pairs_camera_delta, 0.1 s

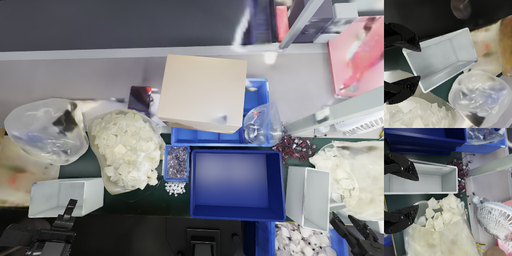R 562 328 616, 16 -37 92, 98 17 -10, 55. L -513 337 684, -46 -8 89, 39 -91 12, 55. Camera 920, -7 -18 -98

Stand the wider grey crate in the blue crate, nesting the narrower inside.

R: position x=+0 y=+0 z=+0 rotation rx=+0.1 ry=-0.1 rz=-0.1 grip=+1 | L: position x=-26 y=+14 z=+0 rotation rx=-0.5 ry=-0.8 rz=-7.2 grip=+1
